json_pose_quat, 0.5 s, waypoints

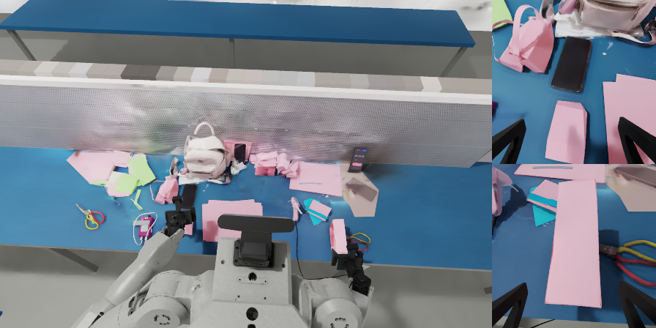R 295 -436 105, 82 4 -57, 5 -100 0, 89. L 431 331 172, 70 11 -70, 16 -99 0, 89. Camera -94 18 1376, 56 1 -83, 4 -100 1
{"right": {"position": [0.295, -0.436, 0.105], "rotation": [0.013, -0.886, -0.020, -0.463], "gripper": 0.089}, "left": {"position": [0.431, 0.331, 0.172], "rotation": [0.029, -0.919, -0.075, -0.386], "gripper": 0.089}}

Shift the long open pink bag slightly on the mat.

{"right": {"position": [0.322, -0.437, 0.091], "rotation": [0.009, -0.883, -0.023, -0.468], "gripper": 0.034}, "left": {"gripper": 0.090}}
